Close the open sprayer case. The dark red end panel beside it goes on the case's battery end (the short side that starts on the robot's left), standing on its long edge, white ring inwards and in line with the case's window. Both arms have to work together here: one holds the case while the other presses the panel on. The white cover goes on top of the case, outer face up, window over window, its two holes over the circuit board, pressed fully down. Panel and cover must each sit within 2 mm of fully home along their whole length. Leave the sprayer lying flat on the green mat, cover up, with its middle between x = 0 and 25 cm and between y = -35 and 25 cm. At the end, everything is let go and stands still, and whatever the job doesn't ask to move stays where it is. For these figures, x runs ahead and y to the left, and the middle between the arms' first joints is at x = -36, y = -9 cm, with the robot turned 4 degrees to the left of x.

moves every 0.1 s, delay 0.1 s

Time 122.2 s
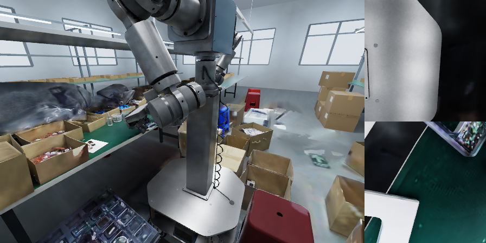C521 R452594489494600503573506432066e547518524 L457586449545588516413547484078e505522351

L498519502
L498513503
L498506503
hold
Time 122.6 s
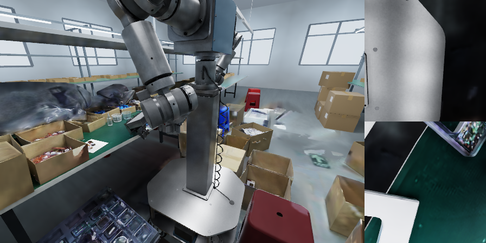C521 R452594489494600503573506432066e547518524 L457594450545588514413547484078e501523351

hold
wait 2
L501500502
L502500503
L502499503
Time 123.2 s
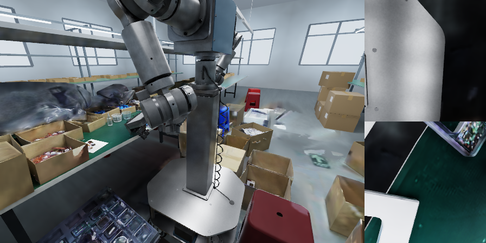C521 R452594489494600503573506432066e547518524 L457594450545588514413547484078e500523352

L502500503
L502500503
L502500503
hold
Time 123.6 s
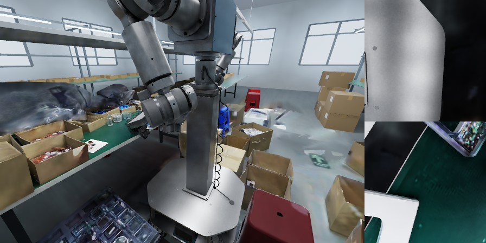C521 R452594489494600503573506432066e547518524 L458594451545588514413546484078e501523353

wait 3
L500500501
L501500502
hold
hold
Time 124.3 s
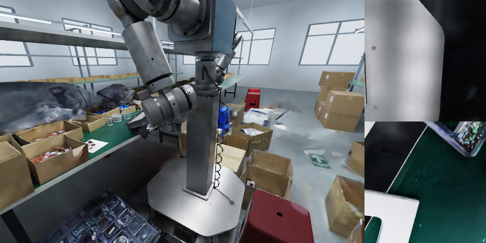C521 R452594489494600503573506432066e547518524 L458594452544589514413546483078e501523354

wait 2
L500498500
L500497500
L500497499
L499497499
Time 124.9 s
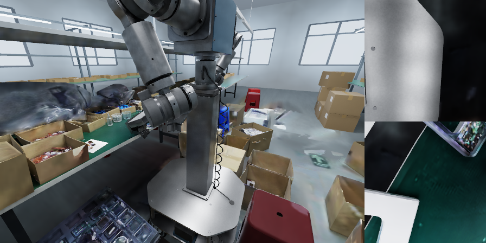C521 R452594489494600503573506432066e547518524 L457593452544589514413546484077e501523354

L500497500
L500497501
L500497501
L500497500
